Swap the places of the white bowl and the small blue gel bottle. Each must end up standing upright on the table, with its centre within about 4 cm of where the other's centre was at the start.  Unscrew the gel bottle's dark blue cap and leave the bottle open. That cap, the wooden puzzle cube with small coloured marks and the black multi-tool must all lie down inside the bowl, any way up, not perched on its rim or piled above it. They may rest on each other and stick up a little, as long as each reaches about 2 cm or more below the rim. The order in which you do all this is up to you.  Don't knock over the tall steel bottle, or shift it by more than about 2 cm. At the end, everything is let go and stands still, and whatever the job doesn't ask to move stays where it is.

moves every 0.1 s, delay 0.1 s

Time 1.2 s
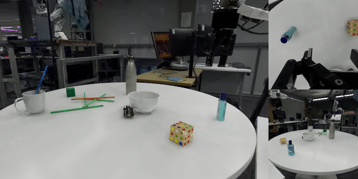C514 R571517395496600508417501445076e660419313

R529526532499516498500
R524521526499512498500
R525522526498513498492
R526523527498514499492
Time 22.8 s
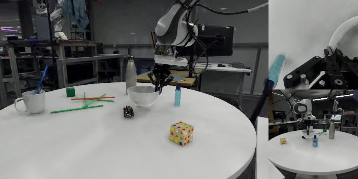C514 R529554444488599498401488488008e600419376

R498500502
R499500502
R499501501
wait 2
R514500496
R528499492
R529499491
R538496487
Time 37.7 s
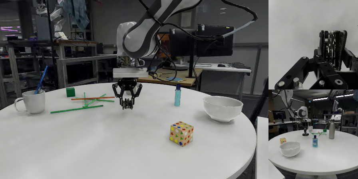C514 R493564431499600502401500489043e581435381

R506487492
R505490492497500499490
R504489493
R503489494
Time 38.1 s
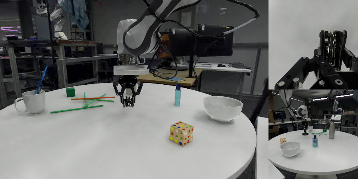C514 R494562430500600502401501489043e582433380

R501490495
R501493496
R501498498
hold
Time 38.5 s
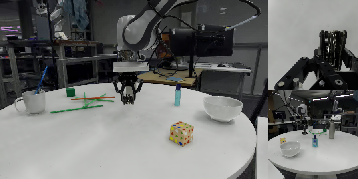C514 R494559429501600501400501490043e583432379

R501503501
R500502502
R498502502
R497501501
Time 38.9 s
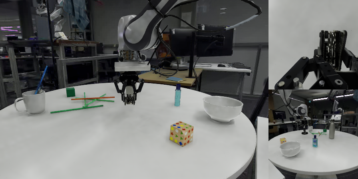C514 R495559429501600500401501489043e584431379

R497501501
R497501501
R497501501
R497501501
R497501501
R497501502
R498501502
R497501502
R498501502
R498501501
R498502501
R499502501
hold
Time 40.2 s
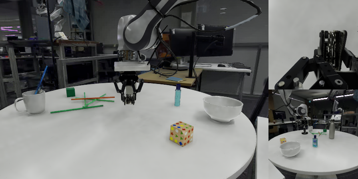C514 R495559429500600500401500489043e584431379

R514498499500502500490
R529495497500504500490
R535493496500504500490
R547489494501505499490
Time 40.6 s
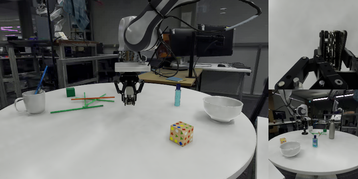C514 R496560429500600499400500491043e584431380

R554484492501505499490
R560482489501506500490
R551483489501505500490
R553483488501505500490
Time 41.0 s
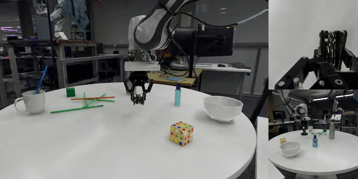C514 R507559429500600499400500496043e590426378

R555483488501505500490
R559483488501505500490
R551485489501504499490
R552484489502504499490
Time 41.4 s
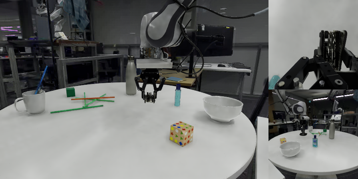C514 R519556428500600499400500502043e596420374

R553484488502505500490
R557484487501505500490
R550486488501504500490
R551485489501504500490
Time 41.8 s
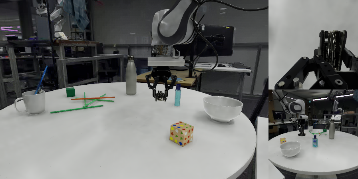C514 R531554427501600499400501507043e603416369

R552485489501505500490
R557484488501505501490
R548486489502504501490
R550485488502504501490
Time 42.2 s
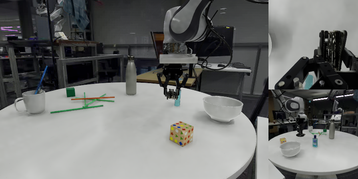C514 R542552427501600499401501511043e608413365

R551485487502505500490
R556485487501505500490
R547486488501504500490
R548486488501504501490
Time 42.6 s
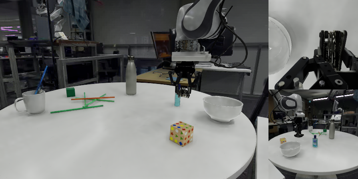C514 R554550426501600499401501516043e615410359

R550486487501505501490
R555486486501505501490
R546487487501504500490
R546487486501504500490
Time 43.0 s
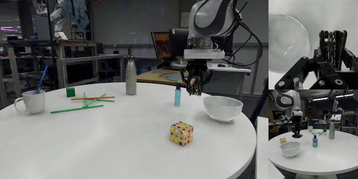C514 R567547425501600500402501522043e622408352

R548487485500505500490
R543489486500504500490
R544489486500503500490
R543490486500503499490
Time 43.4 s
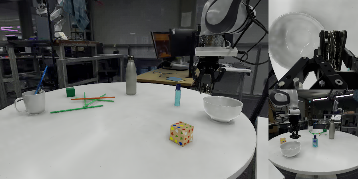C514 R578545424500600500404500527043e628407346

R544496486500503499490
R545501486500503499490
R540511487
R534520488501501498490
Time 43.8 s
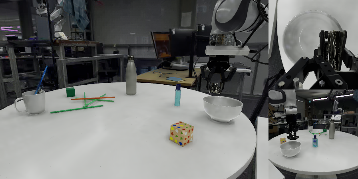C514 R586544423499600499405499531043e632407342

R524531491
R517538493
R512533494
R510533496
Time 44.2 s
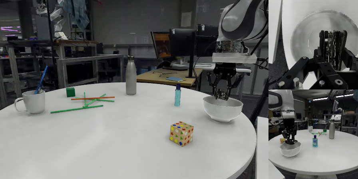C514 R593552421499600500406499533043e631407345

R508530497
R507529498
R506526497
R505522496
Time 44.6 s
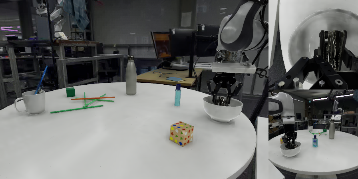C514 R594559421500600500406500533043e626407352

R504515496
R503512497
R502510497
R501510498
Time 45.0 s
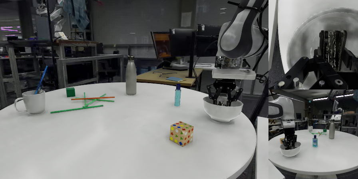C514 R595565421501600500405501532043e623408359

R501511498
R501511497
R501510497
R501507497
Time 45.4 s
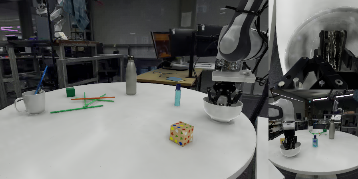C514 R595567421501600500405500533043e621409362

R501504497
R500502497500500500514
R500500497500500500512
R500500497500500500512
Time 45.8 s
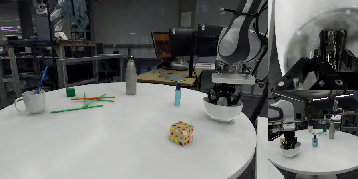C514 R595569421501600500405501532045e620410363

R501500497500500500507
R502500497
R502500497
R502500497
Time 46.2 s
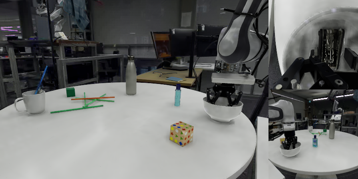C514 R595569421501600500405500532055e620410363

R501500497
R501500497
hold
hold
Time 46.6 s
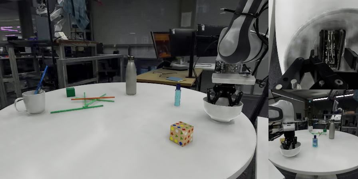C514 R595569421501600500405501532055e620410363

hold
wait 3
R500483500
R500467500
R500447499
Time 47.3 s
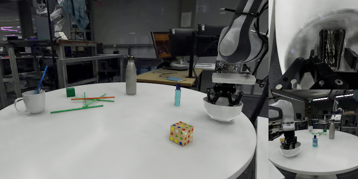C514 R595568421500600500405500532055e621409361

R502432498
R501423496
R500421494501503499500
R491440487501506498505
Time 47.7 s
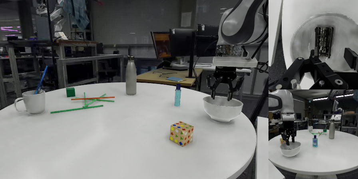C514 R592551420498600499405499531055e631407345

R482460479501509497505
R477478475501510496500
R471494471500511496505
R469504469499513497505
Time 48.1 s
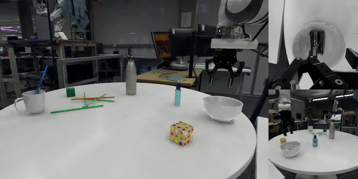C514 R588538416498600501407498536060e640409329

R468508469498513498500
R467509469499513498500
R465510471499513498500
R464510472500513498500
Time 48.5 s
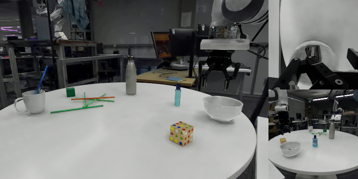C514 R578539406499600500411499545065e640409327

R463512473500513498508
R462513473500513499508
R462514474499513499507
R460514473499513499500
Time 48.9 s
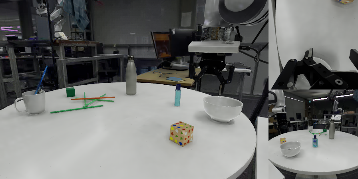C514 R567541395499600501417498556073e638409327

R458514473498513498500
R456513473498512498500
R456513474498512499508
R459513476498511499508
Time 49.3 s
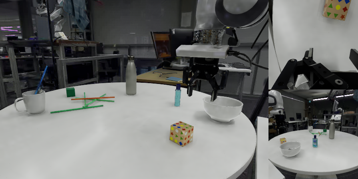C514 R557544387499600502424498564074e634408329

R464512479497510499506
R469511482497509499500
R475509487497507499500
R477508489498506499500
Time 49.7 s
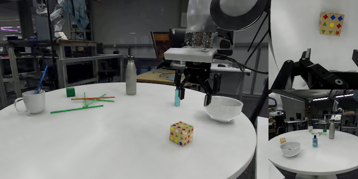C514 R550546381500600502428499570081e629408332

R479507490498506499500
R481507490498505499500
R482507491498505499500
R483507492499504500500
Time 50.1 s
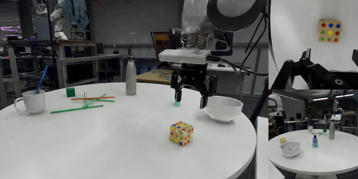C514 R546547378500600501431499573081e626408334

R483506492499504500500
R483506492499504499500
R485505493498503499500
R487505495498503499500
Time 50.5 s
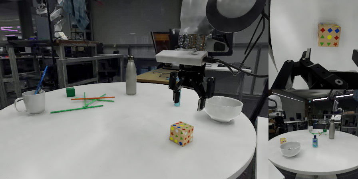C514 R544547376499600501433499574081e625408335

R489505497
R490505497
R491504498
R491504498
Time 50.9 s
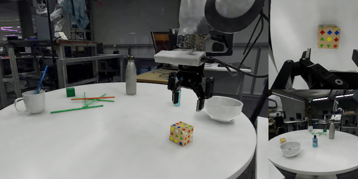C514 R543548376499600501434499575081e624408335

R492504498
R495503500
R498502502
R501501504
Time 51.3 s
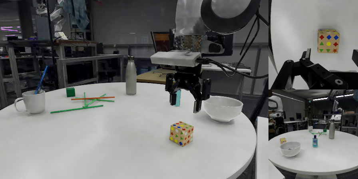C514 R541549374500600499435501576081e622408337

R502500504
R502499503
R502498501
R501498500
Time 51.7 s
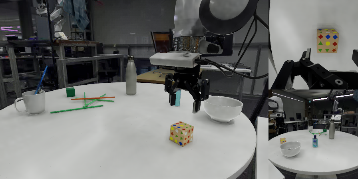C514 R541549375500600499435501576081e621408338

R501498500
R501498500
R502498500
R502498500
R502498500
R502499500
R502499500
R502500500
R502500500
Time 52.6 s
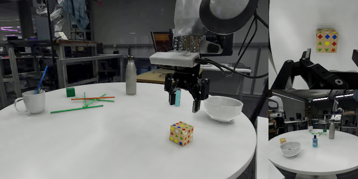C514 R541549375500600499435500576081e621408338

R503500499
R503501499
R502501499
hold
R500515500
R500530500
R499531500
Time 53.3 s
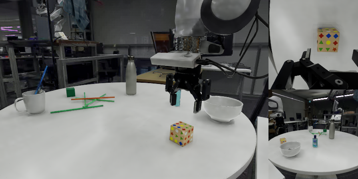C514 R542550375501600500435500576081e621408338

R496541500
R494547500
R492545499
R492542497497502501500
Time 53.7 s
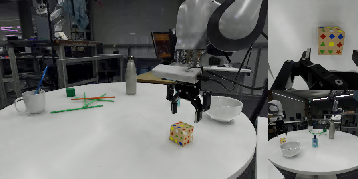C514 R543558376502600503435499576081e615408345

R491530497497502502500
R490519498497501502500
R489511500497501502500
R489506501
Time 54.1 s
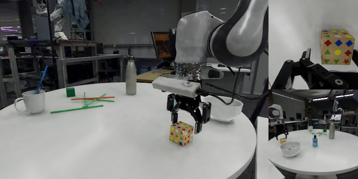C514 R544566375502600501435500576081e608410353

R490505502498500502460
R492506502498500502460
R493506501498500502460
R496506500499500501460
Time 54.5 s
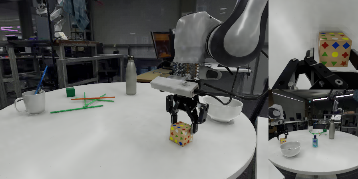C514 R542566375501600501436500577065e608411354

R497504500499500500460
R500500500
hold
hold
